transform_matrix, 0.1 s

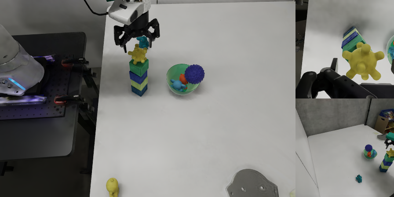R 454 12 267, -1 -4 -100, 98 20 -2, 88. Camera 461 -462 789, 3 46 -89, 100 -6 0
matrix: -0.201 0.979 -0.014 0.454 0.979 0.201 -0.038 0.012 -0.034 -0.021 -0.999 0.267; gripper: 0.088

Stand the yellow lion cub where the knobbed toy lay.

matrix: -0.210 0.978 -0.018 0.447 0.977 0.209 -0.037 -0.011 -0.033 -0.025 -0.999 0.290
